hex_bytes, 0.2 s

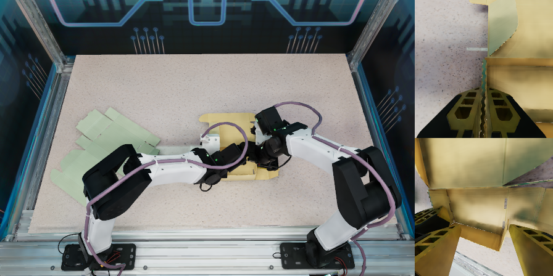R 131 904 436, -39 91 11, 92 39 1, 76. L 8 921 444, -3 82 57, 100 1 3, 6. Camera 951, 0 86 50, 100 0 0

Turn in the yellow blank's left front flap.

8048098008018127F8315800800800800800800F3B
